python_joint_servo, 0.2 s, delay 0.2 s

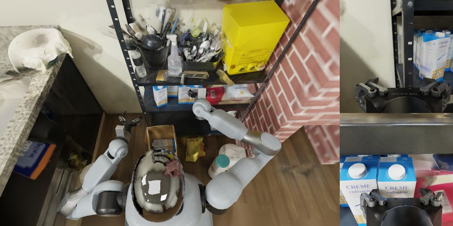R joints 10 40 -46 104 107 -21 61, 687 -211 548, 86 -4 -51, -5 -100 0, 89. L joints 66 -42 -18 -133 -57 31 -35, 536 208 524, 96 -14 -26, -15 -99 -1, 102. Camera -103 -37 1483, 54 1 -84, -1 -100 -2
right.servo_j([0.173, 0.702, -0.812, 1.815, 1.871, -0.372, 1.070])
right.gripper.move(0.089)
left.servo_j([1.154, -0.741, -0.311, -2.315, -1.003, 0.546, -0.612])
left.gripper.move(0.102)

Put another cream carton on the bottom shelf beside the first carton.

right.servo_j([0.173, 0.706, -0.814, 1.811, 1.863, -0.370, 1.062])
right.gripper.move(0.029)
